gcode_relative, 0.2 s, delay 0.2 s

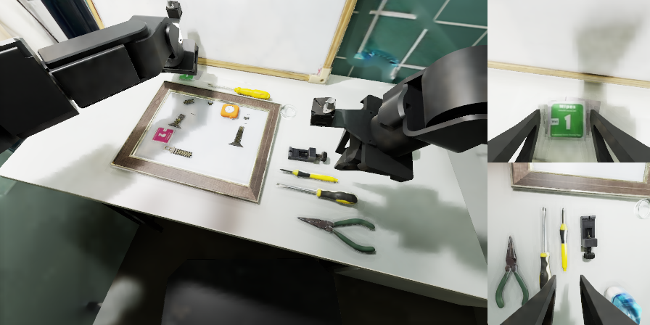R 393 -136 92, 19 21 -96, 96 -23 14, 26. L 710 175 23, 55 -7 -83, -12 -99 0, 52. Base. Camera 216 25 393, 49 0 -87, -1 -100 0

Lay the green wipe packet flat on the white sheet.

T1 G91 G1 X0.0 Y0.0 Z0.0 A0.0 B0.0 C0.0 S27.3
T2 G91 G1 X0.4 Y0.0 Z-3.3 A0.0 B-0.2 C-0.1 S53.7
